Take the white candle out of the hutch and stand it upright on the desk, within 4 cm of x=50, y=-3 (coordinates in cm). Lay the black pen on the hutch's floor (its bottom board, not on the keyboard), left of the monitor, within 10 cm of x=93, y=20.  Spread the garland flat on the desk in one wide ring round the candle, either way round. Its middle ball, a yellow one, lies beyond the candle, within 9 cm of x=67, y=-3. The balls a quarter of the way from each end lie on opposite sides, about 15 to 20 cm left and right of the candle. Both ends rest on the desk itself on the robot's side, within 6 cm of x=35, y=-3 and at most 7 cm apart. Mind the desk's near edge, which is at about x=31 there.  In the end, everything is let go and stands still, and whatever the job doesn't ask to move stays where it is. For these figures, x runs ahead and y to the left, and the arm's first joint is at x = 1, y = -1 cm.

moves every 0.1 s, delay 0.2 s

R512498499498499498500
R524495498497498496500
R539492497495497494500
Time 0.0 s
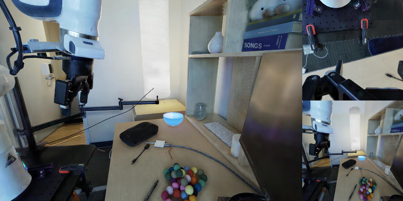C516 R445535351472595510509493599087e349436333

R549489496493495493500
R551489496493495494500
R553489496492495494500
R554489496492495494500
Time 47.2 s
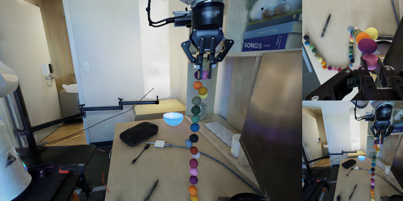C516 R540511348501600497600499493018e420436338

R504502508504500500490
R504501508504500500490
R504500506503500500490
R503500504
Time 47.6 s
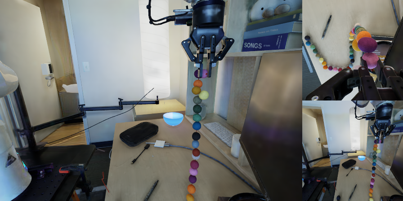C516 R540511349500600498600500493018e421436338

R502500503
R500500502
hold
hold
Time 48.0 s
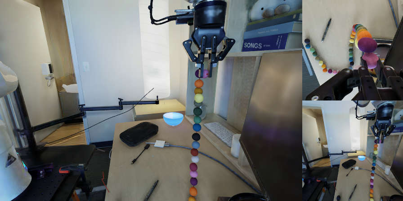C516 R541511350500600500600500493018e421437338

hold
hold
hold
hold
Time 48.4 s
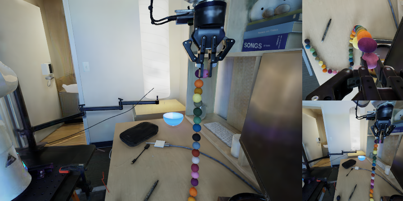C516 R541511350500600500600500493018e421437338

hold
hold
hold
hold
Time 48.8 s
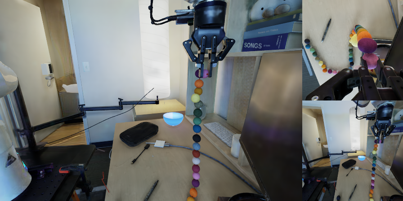C516 R541511350500600500600500493018e421437338

hold
hold
hold
hold
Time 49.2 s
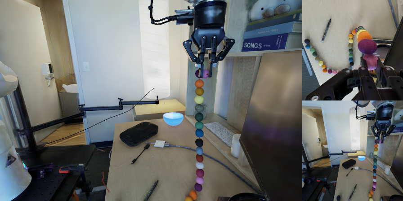C516 R541511350500600500600500493018e421437338

hold
hold
hold
hold
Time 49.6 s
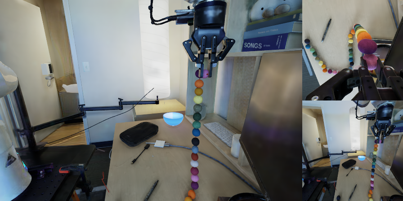C516 R541511350500600500600500493018e421437338

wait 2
R507500508501500496490
R515500517501499493490
R524500528502498489490
R530501537502497485490
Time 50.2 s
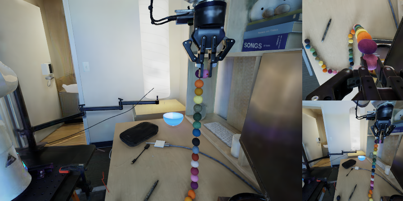C516 R541511351501600500600499493018e421437338

R524503530502499488490
R524505531502500488490
R524504531502501488490
R521504526502501489490
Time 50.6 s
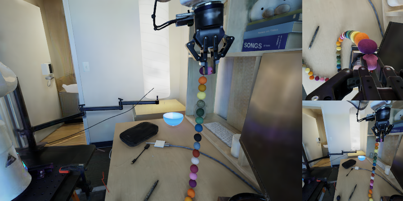C516 R547510359511599503599489497018e421437340

R520505526502502489490
R519505524502502490490
R518505522502502490490
R516505520501502491490
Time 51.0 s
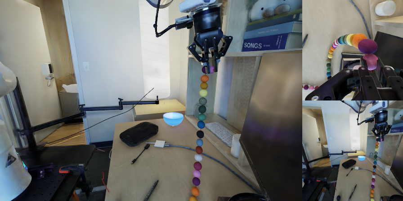C516 R552510367520598505598480498018e421437341

R513505515501503493490
R512504513501503494490
R511504511500503494490
R512504511500502494490
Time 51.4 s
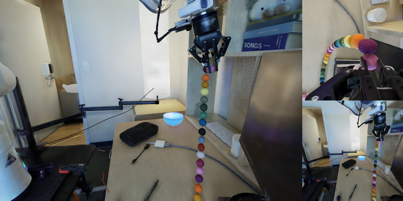C516 R555510372526596507597474498018e421437342

R511504512500502494490
R511505512500502494490
R511505511500502494490
R510505508500502495490
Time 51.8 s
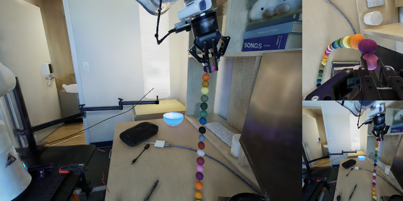C516 R556510375529595509596471498018e421437342

R509505506499503496490
R508504504499503497490
R508504504499503497490
R508504503499502497490
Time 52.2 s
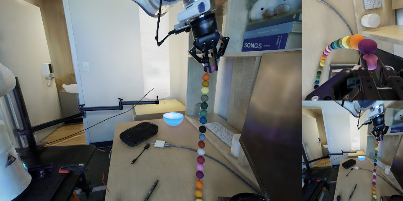C516 R557510376531595509595469497018e421437342

R508504503499502497490
R506504503
R504503503
R502501501
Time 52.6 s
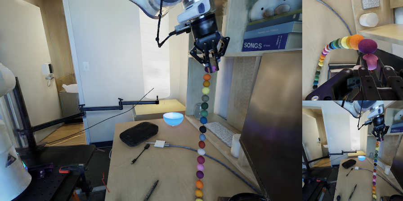C516 R558510377533594508595468496018e421437343

hold
hold
hold
hold
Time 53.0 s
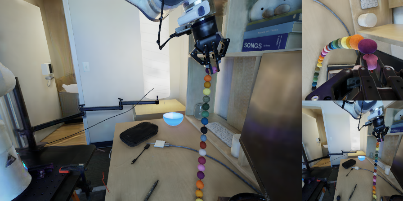C516 R559511378534594508594467496018e422437343

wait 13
R500501500
R501502501
R500506502500500501490
R499511503500500502490
R494522506500500504490
R490531508500500505490
R483539510500500507490
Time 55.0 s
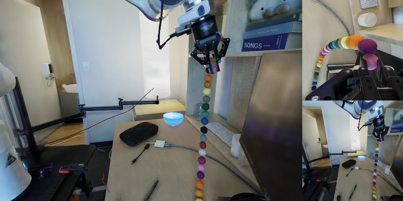C516 R559512377533594507594467496018e422437343

R477543512500501507490
R483532510500501505490
R478529509500501504490
R474528508501502503490
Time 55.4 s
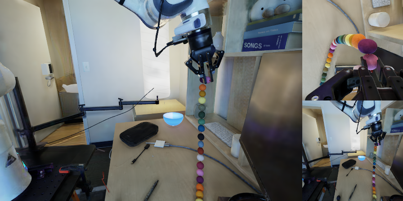C516 R553521378527596506596473497018e422437343

R474525506501502503490
R467525504500502503490
R461523502500501503490
R457523501501501503490
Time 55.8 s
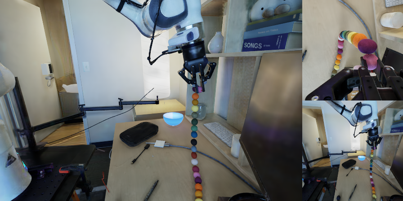C516 R547530380522597506597478496018e421437343

R454523498501502503490
R452523496501502503490
R451523495501502503490
R461516497502502502490
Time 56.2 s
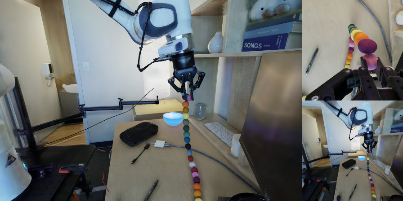C516 R536538378518598504598482497018e417435343

R462516496502502502490
R462518494502502502490
R459521492502502503490
R468516494502502502490
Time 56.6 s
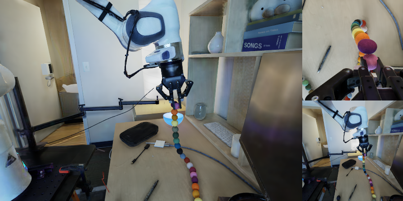C516 R525544376514599502599486497018e411433343

R469517492502502502490
R468519489502502502490
R467521488502502502490
R465524488501502503490
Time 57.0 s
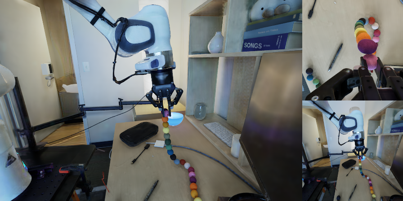C516 R515550373511599501599489496018e407431342

R464526488501501504490
R471522491502501503490
R471524494502501503490
R470526495502501503490
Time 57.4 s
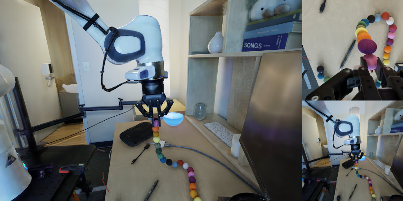C516 R505558369506600500600494495018e405431342

R475522497502501503490
R474524499502501502490
R473526500502501502490
R477522502
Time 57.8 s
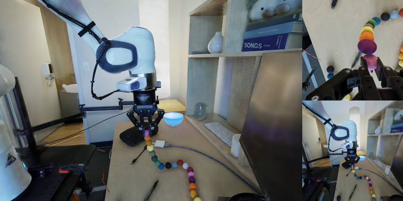C516 R497566366502600499600498494018e404431342

R475526503
R473529505
R478525506
R475528506
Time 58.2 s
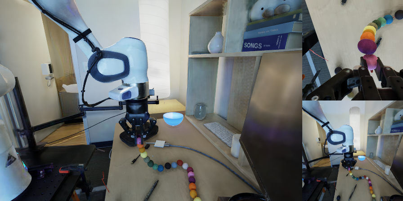C516 R489573365500600499600500495018e404431342

R475531505501503500490
R480526505
R478530502
R478532499
